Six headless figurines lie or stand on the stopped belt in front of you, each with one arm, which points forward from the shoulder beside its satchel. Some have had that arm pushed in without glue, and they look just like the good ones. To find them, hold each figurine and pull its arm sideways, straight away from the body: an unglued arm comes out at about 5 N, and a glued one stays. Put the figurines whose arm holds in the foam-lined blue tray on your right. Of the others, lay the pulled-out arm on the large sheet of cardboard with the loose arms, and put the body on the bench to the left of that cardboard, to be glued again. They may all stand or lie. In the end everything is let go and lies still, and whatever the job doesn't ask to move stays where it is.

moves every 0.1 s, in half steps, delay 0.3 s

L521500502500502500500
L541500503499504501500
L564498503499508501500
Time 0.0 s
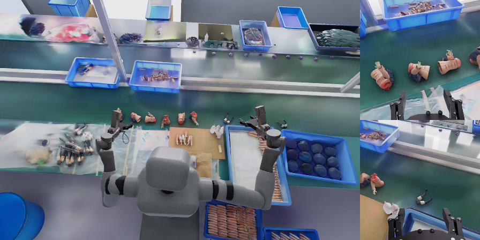C561 R609770405473557578595500532070e611768283 L414804412525556579596499470070e410797286

L572496507499508501500
L578496507499508501500
L578494507499510501500
L578494507499510501500
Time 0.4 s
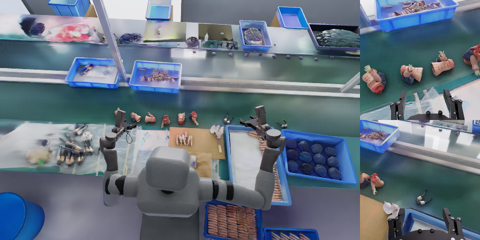C561 R609770405473557578595500532070e611768283 L422804413527558577595500468070e412797287

L575496507499508501500
L578496507497508500500
L578496507497510500500
L578494507500510500500
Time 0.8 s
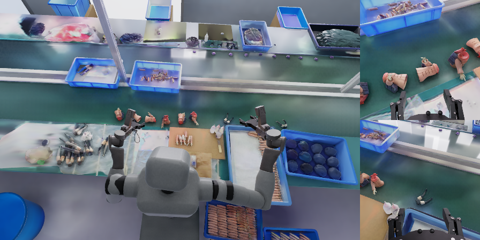C561 R609770405473557578595500532070e611768283 L437804414530559575593500462070e415798291

L576498505499508501500
L578498507499508501500
L578496507499510501500
L576498508499510501500
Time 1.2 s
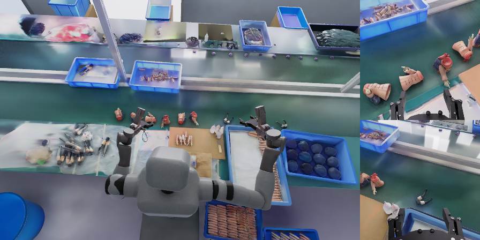C561 R609770405473557578595500532070e611768283 L452804415534561572590500457070e419799296

L575498510499508501500e564504525
L576500508497508500500e579504522
L585498508496510498500
L579500511497508500500
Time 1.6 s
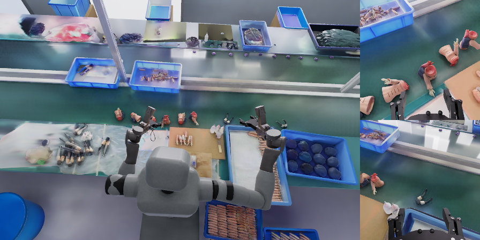C561 R609770405473557578595500532070e611768283 L466803416537562569588502452070e425800302

L579500511499508499500
L576504514497508500500
L574504515499510501500
L574504518499508501500
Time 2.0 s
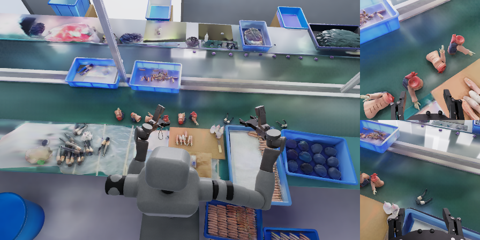C561 R609770405473557578595500532070e611768283 L482804418540564566585501447070e438799306

L573506519497508503500
L573506522497508503500
L570506525499508501500
L570510528499508501500e511480544
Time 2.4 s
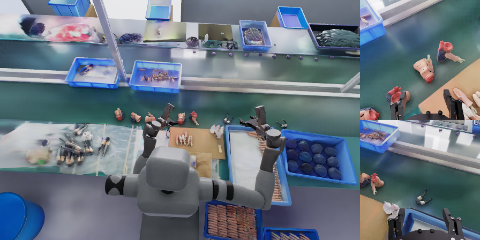C561 R609770405473557578595500532070e611768283 L496805421543565562582500442070e445797312

L567514530499508501500
L558514530500508503500
L549512526500506503500
L539508521
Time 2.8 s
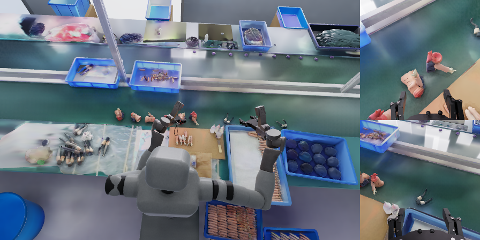C561 R609770405473557578595500532070e611768283 L510807426546566559579500438070e450794319

L532506517499504501500
L528504515
L524502514
L520502509500502503500
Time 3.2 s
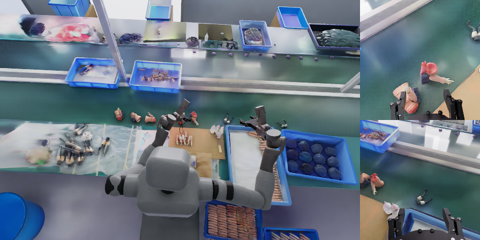C561 R609770405473557578595500532070e611768283 L520810431548567556576500435070e451790327

L514502506
L512500507
L514502506500502500500
L514502506
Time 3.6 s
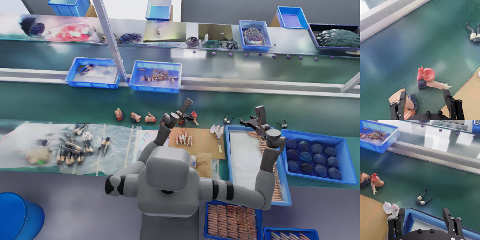C561 R609770405473557578595500532070e611768283 L524811433548568555575500434070e451787331

L513502505e488488519
L508500503e484490518
L497500506
L498500504
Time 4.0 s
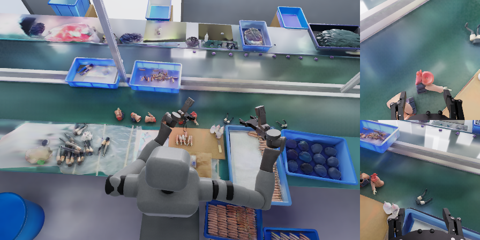C561 R609770405473557578595500532070e611768283 L527811434549568555575499434070e451785333

hold
hold
hold
hold
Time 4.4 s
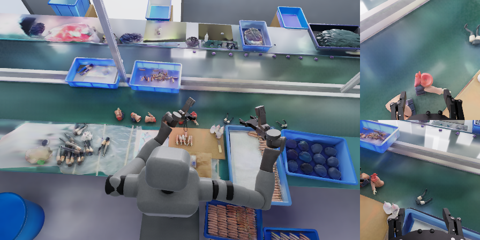C561 R609770405473557578595500532070e611768283 L527811435548568555575500434070e449784335

R482510501500498503500 L508518509500504500500
R466518502498496504500 L516534518
R448528503497492508500 L521546522499504501500
R440530504497492508500 L528544524e506472530
R438534504495492510500 L526536522e506470530
R435532504497490511500 L515532525
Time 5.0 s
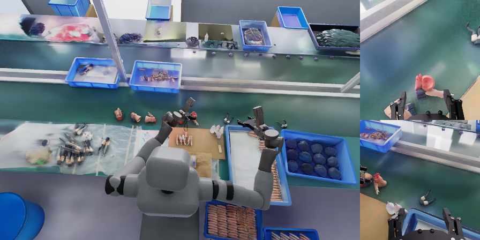C561 R605773405471557577594502534070e610770283 L529816437550568554574500432070e450783337

R436534502498492510500 L515522516
R435534504498492510500e492510497 L512516510
R435532504497490511500e494506500 L505508506501502501460
R439536502496490507500 L503502503501502501460
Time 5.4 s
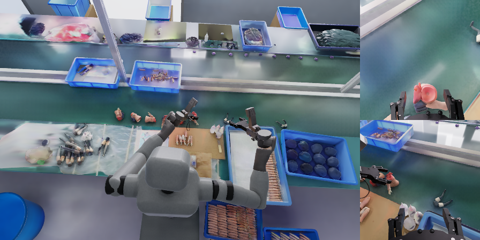C561 R592780406462556573591510539070e607774284 L534823442550568553573500432070e451777342

R438534504497492508500 L503500500500500500460
R435532504498492510500 L500500500500500500460e488492511
R435532504497492511500 L501500499500500500460e487490512
R435532504497490511500e490510507 L494500503501500501460
